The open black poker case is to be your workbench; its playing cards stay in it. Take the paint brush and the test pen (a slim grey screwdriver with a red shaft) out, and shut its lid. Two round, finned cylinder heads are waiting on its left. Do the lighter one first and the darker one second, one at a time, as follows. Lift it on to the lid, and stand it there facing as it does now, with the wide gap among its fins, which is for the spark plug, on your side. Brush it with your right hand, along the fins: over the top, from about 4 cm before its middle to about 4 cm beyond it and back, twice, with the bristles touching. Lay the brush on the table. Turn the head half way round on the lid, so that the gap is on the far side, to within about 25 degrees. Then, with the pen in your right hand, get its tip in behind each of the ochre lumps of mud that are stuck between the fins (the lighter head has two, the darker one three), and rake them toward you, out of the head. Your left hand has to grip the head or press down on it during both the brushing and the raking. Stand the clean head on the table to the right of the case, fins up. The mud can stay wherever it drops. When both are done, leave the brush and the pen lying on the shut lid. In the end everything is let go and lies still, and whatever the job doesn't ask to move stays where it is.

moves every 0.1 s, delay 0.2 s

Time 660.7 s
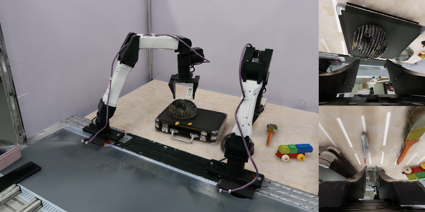C525 R599653525498600505580504440029 L528626548509600503597492479084

R490500500495505501500
R490501500495504501500
R489501499495504501500
R490501498496503501500
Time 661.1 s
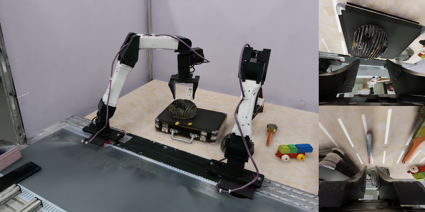C525 R596653527498600503578504437029 L528626548509600503597492479084

R493500498496503500500
R495500497497502500500
R497500497497502500500
R498500497497501500500
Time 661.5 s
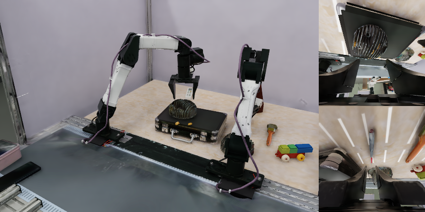C525 R594653527497600502576504436029 L528626548509600503597492479084

R498500497497501500500
R498500496497500500500
R498500497
R499500497
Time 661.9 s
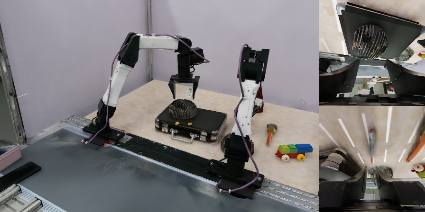C525 R594653527497600502576504435029 L528626548509600503597492479084

hold
hold
hold
hold
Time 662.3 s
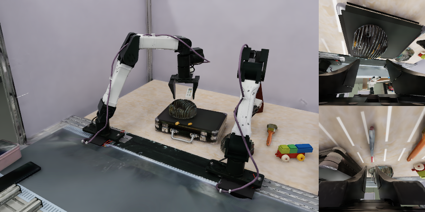C525 R593653527497600500576502435029 L528626548509600503597492479084

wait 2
R500508499498500501500 L500502502500497501500
R500517498496500501500 L501505504499495501500
R500522498496500502500 L501507506499492502500
R500523498496500501500 L501508507499490502500
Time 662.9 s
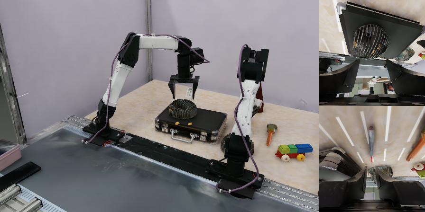C525 R594654526497600498576501435029 L528626548508600503598493480084

R501520500498500501500 L501508508499489502500
R501518501499500501500 L501508508499489502500
R501514501 L501511505498492503500
R500509500 L500512503498494503500
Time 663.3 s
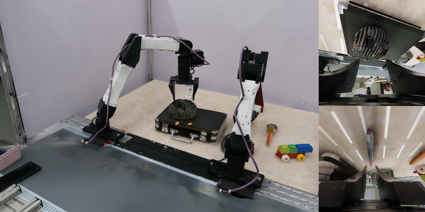C525 R593661525495600493576499435029 L528628549506600502599495487084

R500505500 L500512502498496503500
R500503500 L500510501499497503500
R500503499 L500510501499497503500
R500502499 L499511500498498503500
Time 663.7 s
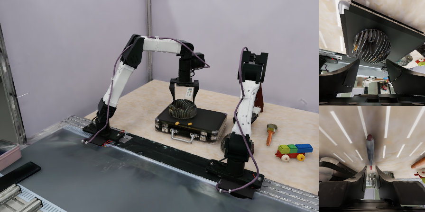C525 R593662526495600492576499435029 L528632550502600501599498490084

R499502499 L499510500499498503500
R499502499 L500507500
R499502499 L500504500
R499502499 L500503500
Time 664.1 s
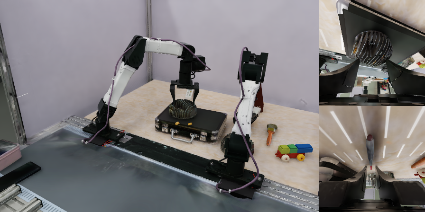C525 R593662526495600492576499435029 L528634549500600500600500490084

R499502499 L500502501
R499502499 L500502501
R499502499 L500502500
R499502499 L500502500
R499502499 L499502500
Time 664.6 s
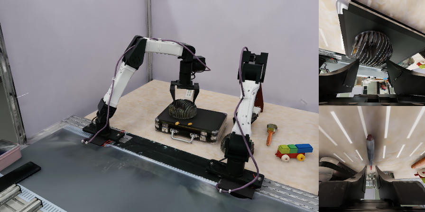C525 R593662526495600493576499435029 L528634549499600500600501491084

R499502499 L499502500
R499502498 L499502500
R499502499 L499502500
R499502499
R499502499
R499502499
R499502499
R499502499499500500472 L500500500500500500460
R499502499499500500472 L500500500500500500460
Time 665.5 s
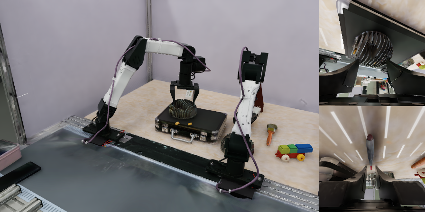C525 R593662526495600493576499435029 L528635549499600500600501492084

R499502499500500500482 L500500500500500500460
R500500499 L500500500500500500460
L500500500500500500460
hold
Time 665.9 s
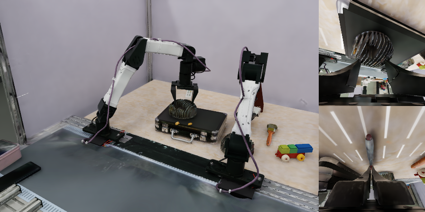C525 R593662526495600493576499435004 L528635549499600500600501492075

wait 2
R499485499 L500492500500503498490
R499470499 L500484500500505497490
R499458500502498501497 L499480496501508495490
R499447503505497501497 L498476491501510493490
R500444508514493502497 L497474485501512492490
R498448510520489503497 L495472480502512490490
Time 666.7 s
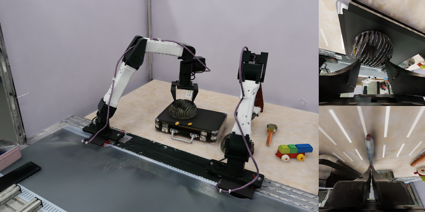C525 R593660524494599491576499435004 L528635549499600500600501490075

R496455508523486503497 L496472482502531491490
R496462506523484504497 L498473485503550492490
R496468508524483503497 L502473491503565492490
R497468512525483501496 L505473496504573492490
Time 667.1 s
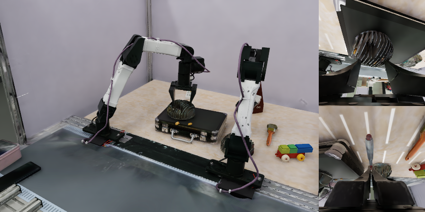C525 R592646526492599509582511444004 L525634546500600501596501471074

R497467513527482500497 L507475498504576493490
R498465515528482498497 L506478498504578494490
R498464516528481497497 L504480497504579496490
R498464516528481496497 L503480498504580496490
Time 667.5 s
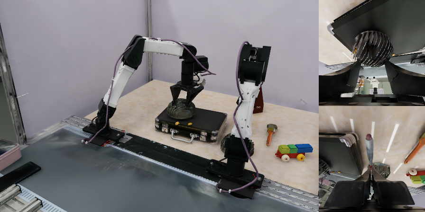C525 R590640526488595528589522461004 L526633545504600502558499418074

R498465516528481496497 L504478499504580496490
R498465516528481495497 L505478500504580495490
R498464516528481494497 L505478500504580495490
R497462517529481492497 L504479499505580495490
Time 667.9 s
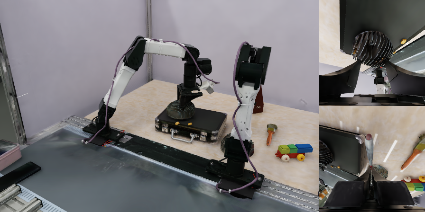C525 R589634528485588546594526480004 L526633545503600501489501401074

R497462517529481491497 L503476499505580494490
R497461517529482490497 L504473499504580493490
R498460517529482490496 L507473499504580493490
R498460517529482489497 L509474500504580493490
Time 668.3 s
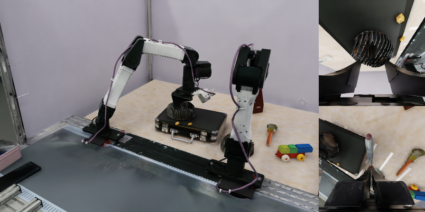C525 R588627530482577561598522501004 L524634545500600500426500432073

R498459516529482488497 L510476498503565493490
R497460516528482488497 L511479497502548493490
R498465514523486490497 L511479496501531492490
R499472512517490493497 L510482495500523493490
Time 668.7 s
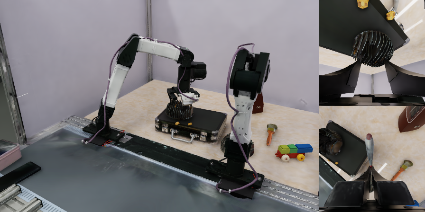C525 R587622532479567572598513516004 L524634546498600500402498482073

R500478510512494495497 L508485494500519494490
R501482508509496497497 L507488494499514495490
R501483506508496498497 L506490494499510496490
R500483506507497498497 L505493494499507497490
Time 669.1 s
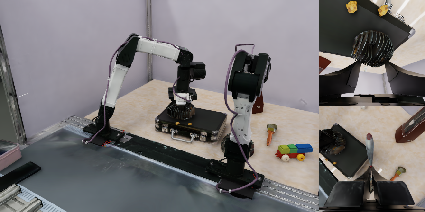C525 R586618533477559577597505525004 L525634546498600501400498503073

R500485505506497498497 L505495494498506498490
R500487504505498498497 L504498494498505499490
R501490504503499499496 L504501494498505500490
R501492503 L505501494498504499490
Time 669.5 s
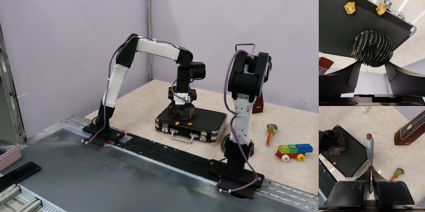C525 R586616534476556579596503528004 L525634546498600501400498506073

R502494503 L505500494498504499490
R502496502 L505500493498504499490
R501499501 L505500493498504499490
L505500494498504499490
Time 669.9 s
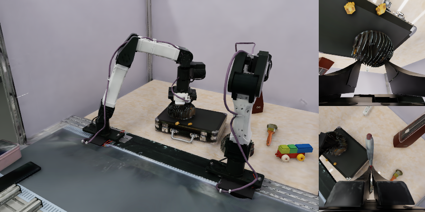C525 R586614535476555580596501528004 L525634546498600501400498506073

R500502499 L505500494498504499490
R500502499 L504500494498504499490
R500502499 L504500494498503500490
R500502499 L504500494498502500490
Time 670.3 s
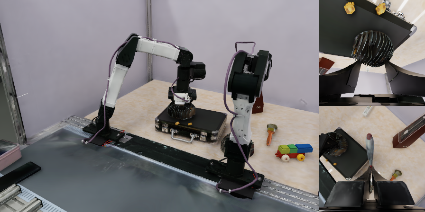C525 R586613535476554580596501528004 L526634547498600502400498507073

R500502499 L503500494
L503500495
L501500496
R500502499 L501500498
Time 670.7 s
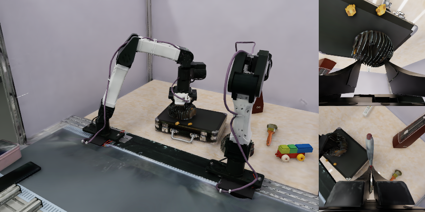C525 R586613535476554580596501528004 L526634546498600501400498509073

L501500498
L501500498
hold
hold
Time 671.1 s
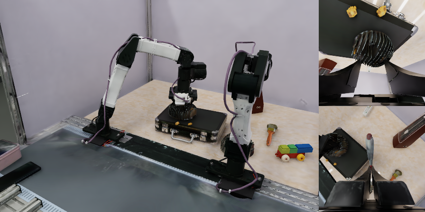C525 R586614535475555580596501528004 L527634545498600501401498510073

hold
L500500499499500499514
L499500499499500499511
L499500499499500499511
hold
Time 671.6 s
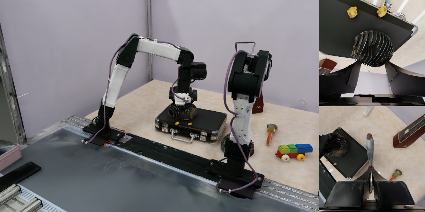C525 R586614535476555580596502528004 L527635545499600499400499510083

L497499504
L496499504
L497491504503500498500
L497482504503499495500
L498472504503499492500
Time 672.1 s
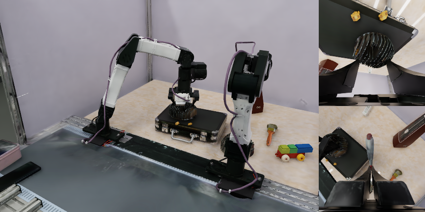C525 R586614535476555580596502528004 L527635544499600498401499510084

L499463504504499489500
L499461505503498488500
L499463505503497488500
L499473506498490491500
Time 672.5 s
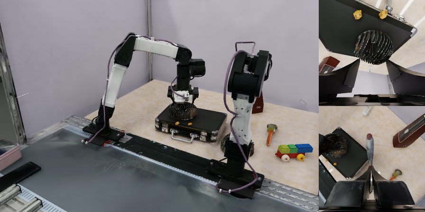C525 R586614535476555580596502528004 L527629544506600499401506510084

L499481507494483493500
L500486507490477495500
L501485509489473494500
L502485510488471494500
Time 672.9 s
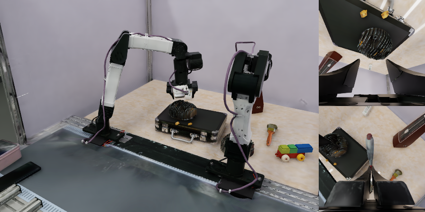C525 R586614535476555580596502528004 L527625543511599496401512504084

L501488509487471495500
L502489508486471496500
L504489507486471495500
L504490507486471495500
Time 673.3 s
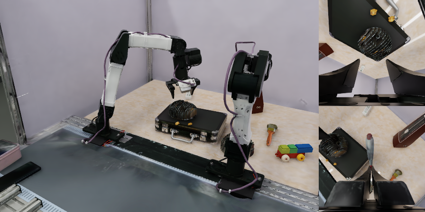C525 R586614535476555580596502528004 L527623545518598487404514476084

L504492507486471496500
L506491508486471495500
L508491509486470494500
L510490510483473495500
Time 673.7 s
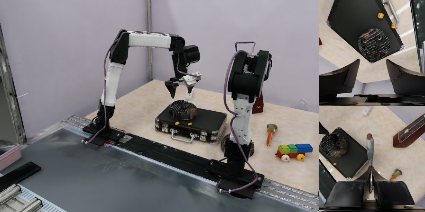C525 R586614535476555580596502528004 L526622546523595479413510451084

L510491510480477497500
R485499498504497500496 L509491510479481498500
R470498496508493501497 L508493508479484500500
R462497494510492501497 L504494504481488501500
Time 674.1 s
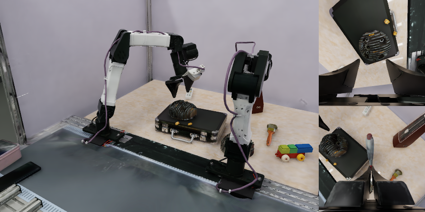C525 R586614535476555580596502528004 L528621549530590470427502432084

R455494492513490501497 L502493502481489501500
R454490495516490502496 L502492503480489501500
R457491496515490503496 L502492504481489501500
R455491496515490505497 L502492506481489501500
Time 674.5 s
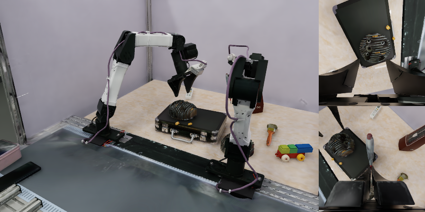C525 R574614532468548582593500536004 L529622550532585458434488425084

R455490496515490506496 L502493504480489501500
R457491496514490506497 L501492503481490501500
R456490495514490506496 L502492504481490501500
R456489496514491507497 L502491505480489501500
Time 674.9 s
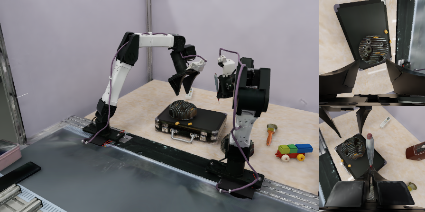C525 R560614530458538582589500546004 L529622552535577447442474423084

R458490496514491507496 L502491504481490501500
R459490496513492508497 L502491505480489501500
R462489497513493509496 L502490505481490501500
R463489497513494508497 L502490504481490501500
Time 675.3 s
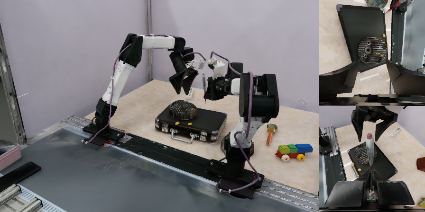C525 R547613529447529580583500555004 L530622554538570440448462423084

R475489498511497507496 L501490503486492501500
R480489499510498506497 L501490502487493501500
R484489500509499506497 L501489502489494500500
R484493499508498505496 L502490503489494500500
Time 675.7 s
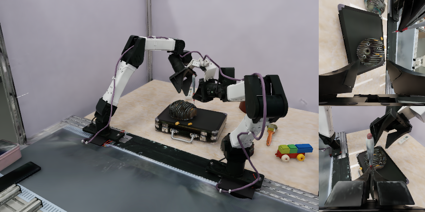C525 R535611527438518576577502563004 L530622555542561433455450426084

R484496498506498504497 L501492505490494500500
R488498499505499504496 L501492505491494501500
R490499499504499503497 L501492505492495500500
R491500499504499503497 L501491504493495500500
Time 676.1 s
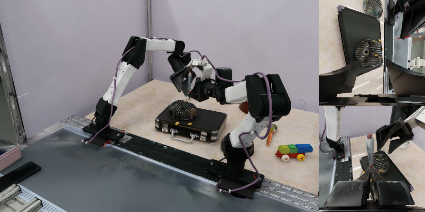C525 R530609527434512575575501566004 L530622555544556430458444429084

R492501499504499503496 L501491504493495500500
R492501498504499503497 L501492504493495500500
R493501498503500502497 L500493504494496500500
R496500498503501502496 L500493505495496500500
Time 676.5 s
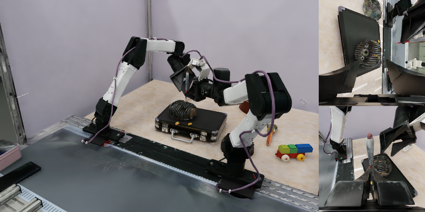C525 R527609526432509573574502568004 L531622555545553428459441430084

R499500499502501501496 L500493504496497500500
L500493504497497500500
R501502499 L500494504498498500500
R501502499 L500496502
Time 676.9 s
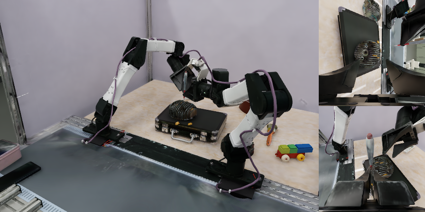C525 R526609526432507573573502568004 L531621556547551428461439431084

R501502499
hold
hold
R500498500
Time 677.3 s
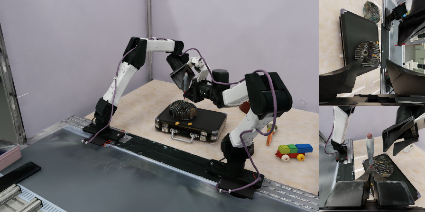C525 R526610526432507573574502568004 L531620557548550428462438432084

hold
hold
hold
hold
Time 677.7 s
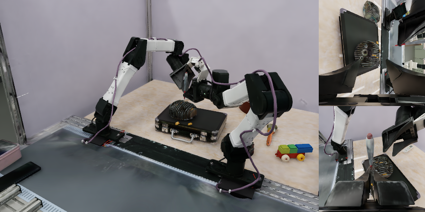C525 R526609526433506574574501567004 L531620556548550428462438432084

R499489507505500501497 L500504500500500500460
R498478514511500503497 L500508501500500500460
R497470520515500504497 L500511501500500500460
R496464524518500504497 L500515502500500500460
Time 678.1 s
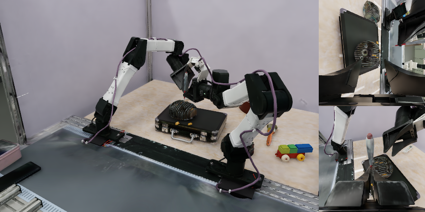C525 R526608527433504574574500567004 L531620556548550428462438432045

R496468525515501504496 L500518502500500500460
R496471526512502503497 L500519502500500500477
R497480526509503502497 L500519502
R498488526506503502497 L500520503
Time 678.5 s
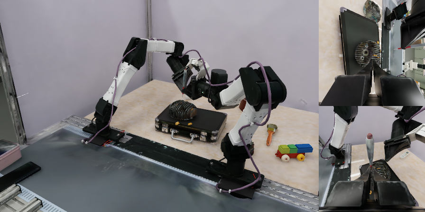C525 R525606532433497574574496567004 L531622556547550428462437432000

R499495526505504502497 L500523502
R499497527504505501497 L500525502
R498495527504505501497 L499525503
R498493527505505502497 L499523504
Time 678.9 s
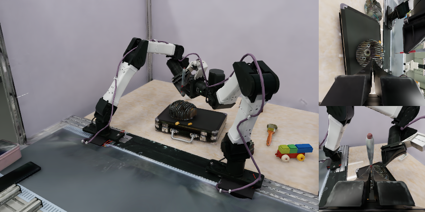C525 R524608539435495576576496565004 L531627556547550427462437432000

R498494524504504501497 L499521504
R499497520503503501496 L498520504
R499499515501502500497 L498519504
R500499512500502500497 L498519504
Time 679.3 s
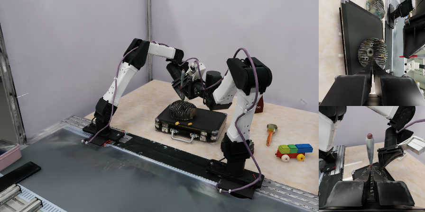C525 R524611544437496578578496562004 L530631557547550427463437432000

R500500511499501500496 L498516503
R500500510499501500496 L498512502
R500502510498501499497 L498511502
R500503509 L499510502
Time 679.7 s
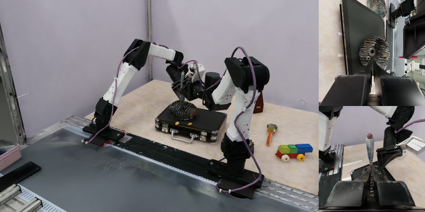C525 R524614545438497578578497562004 L530634557547549427463436433000

R500503509497501499497 L499510502
R500506509496501499497 L498510502
R500503509497501499497 L499510503
R500501509 L499510502503502500500
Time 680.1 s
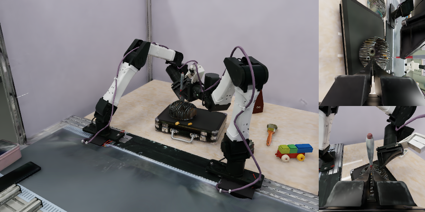C525 R524615545438500578578498562004 L530634557548548427463435433000

R500500508 L498510502505502500500
R500498508 L498510502505502501500
R501498508 L498510503505502501500
R501498507 L498510504506502501500
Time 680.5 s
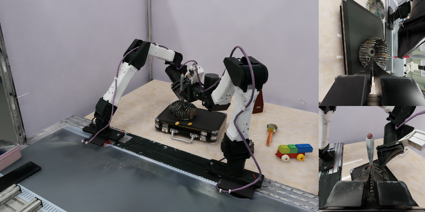C525 R524616545438501578578498562004 L530634557550546426463434434000

R500500504 L498510504506502502500
R500502501 L498510504506502502500
L498510504506502501500
L498509504506502501500
